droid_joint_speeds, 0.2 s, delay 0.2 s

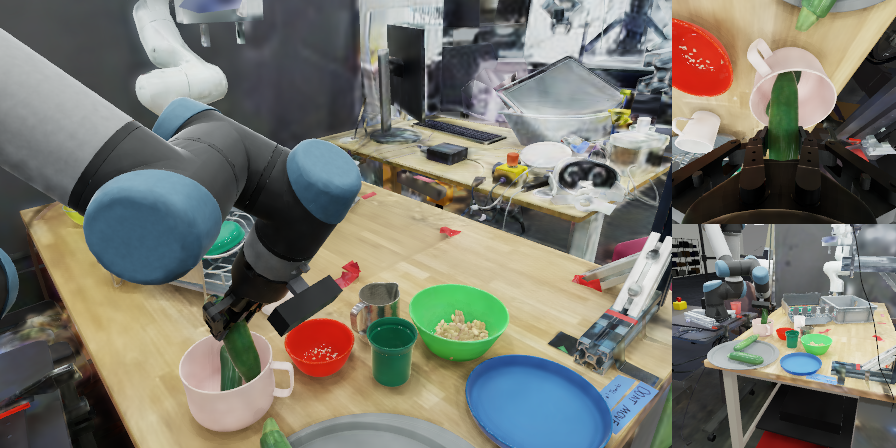R joints -221 -82 122 -99 -73 33, 377 -52 143, -19 55 -81, -97 -23 7, 34. Camera 180 -547 521, 55 72 -42, 77 -63 -5

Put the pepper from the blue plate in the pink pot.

[0.00, 0.12, 0.06, -0.17, 0.00, 0.00, 0.61]
